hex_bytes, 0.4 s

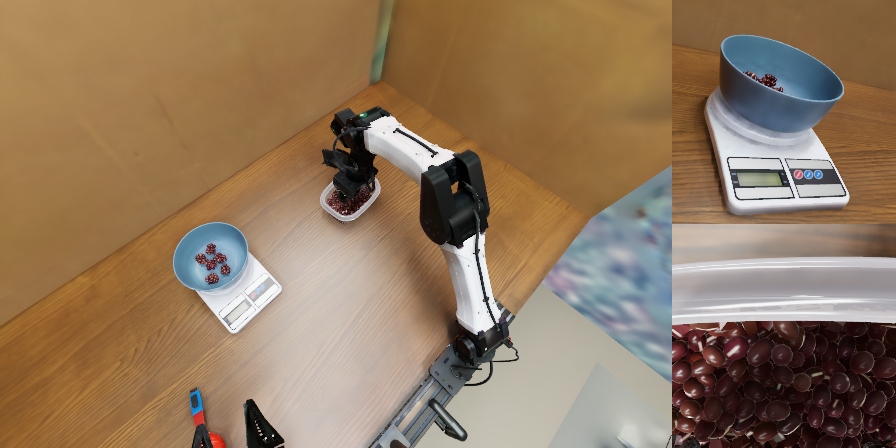R 46 703 463, -13 99 -3, 67 11 74, 42. L -166 584 -46, -37 9 92, 86 -35 38, 89. Camera 766, 1 88 47, 100 -1 0

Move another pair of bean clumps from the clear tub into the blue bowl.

7FC8027FB80080780589C800800800800800800000
